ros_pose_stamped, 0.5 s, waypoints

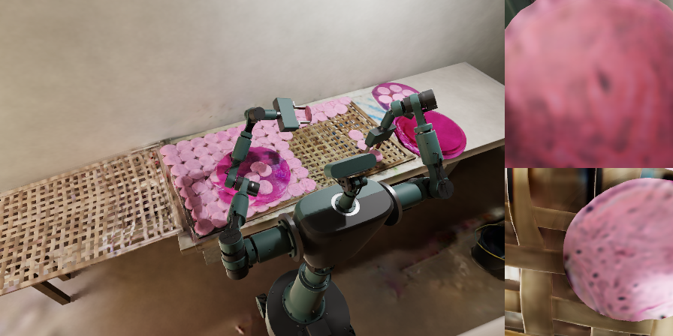R 390 -496 70, 1 8 -100, 18 -98 -8, 79. L 516 -132 310, -2 -96 -27, 91 -13 39, 66. Camera -396 481 1182, 61 -23 -76, -36 -93 0
right_pose: {position: {x: 0.3902, y: -0.4958, z: 0.0702}, orientation: {x: -0.995, y: -0.089, z: -0.008, w: 0.041}}
right_gripper: {position: 0.0790}
left_pose: {position: {x: 0.5158, y: -0.1317, z: 0.3098}, orientation: {x: 0.671, y: 0.426, z: -0.336, w: 0.504}}
left_gripper: {position: 0.0656}

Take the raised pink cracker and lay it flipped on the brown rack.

right_pose: {position: {x: 0.4890, y: -0.2660, z: 0.1602}, orientation: {x: -0.890, y: -0.084, z: -0.110, w: 0.435}}
right_gripper: {position: 0.0797}
left_pose: {position: {x: 0.5160, y: -0.1312, z: 0.3108}, orientation: {x: 0.673, y: 0.427, z: -0.335, w: 0.502}}
left_gripper: {position: 0.0634}
